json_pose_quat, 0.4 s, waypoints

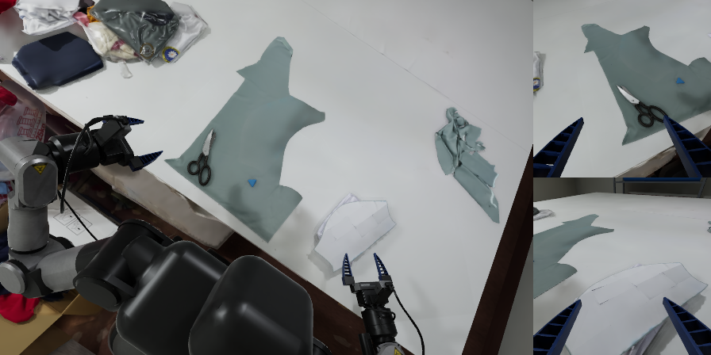R 345 -357 138, 78 52 -34, 55 -83 -1, 102. L 248 414 256, 76 -31 -57, -38 -92 0, 102. Camera 124 84 1019, 29 -2 -96, 54 -82 18
{"right": {"position": [0.345, -0.357, 0.138], "rotation": [0.170, -0.783, -0.234, -0.551], "gripper": 0.102}, "left": {"position": [0.248, 0.414, 0.256], "rotation": [0.090, 0.868, -0.174, 0.457], "gripper": 0.102}}

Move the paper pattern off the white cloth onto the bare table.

{"right": {"position": [0.307, -0.229, 0.129], "rotation": [0.202, -0.751, -0.536, -0.330]}}
